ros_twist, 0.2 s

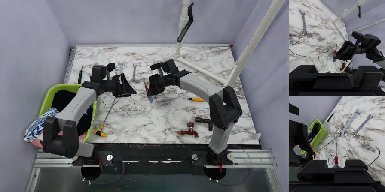R 317 13 102, 11 76 -64, 63 -55 -55, 13. L 283 103 170, 31 -81 -49, -19 -56 81, 47. Camera -161 44 948, 49 0 -87, 0 -100 0

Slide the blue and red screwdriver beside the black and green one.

right_twist: {linear: {x: 0.023, y: 0.050, z: 0.037}, angular: {x: 0.87, y: 1.23, z: -0.69}}
right_gripper: {position: 0.000}
left_twist: {linear: {x: 0.000, y: 0.000, z: 0.000}, angular: {x: 0.00, y: 0.00, z: 0.00}}
left_gripper: {position: 0.047}
